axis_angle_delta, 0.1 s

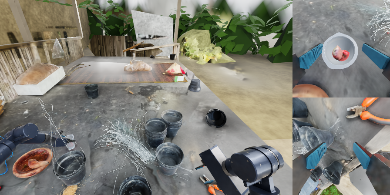R 499 -247 163, 38 24 -89, -77 -45 -45, 57. L 781 496 80, 65 -27 -71, -38 -93 1, 83. Base. Camera 142 1 754, 87 0 -50, 0 -100 1

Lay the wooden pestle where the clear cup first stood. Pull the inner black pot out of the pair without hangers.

right position: 1.6 2.0 0.3; rotation: -0.32 0.64 -0.70 5.2; gripper: 5.2
left position: -1.7 0.8 1.4; rotation: 0.66 0.07 -0.74 3.1; gripper: 8.2
base: 0.0 0.0 0.0
